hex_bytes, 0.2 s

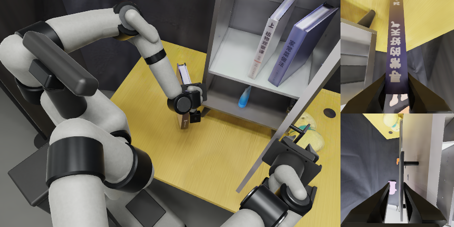R 307 541 280, 60 35 72, -77 0 64, 32. L 74 800 649, -15 68 72, -98 -3 -18, 35. Camera 1064, 0 83 56, 100 -1 0

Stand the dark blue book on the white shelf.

800800800800800800A637DA88780184280E82EFFF
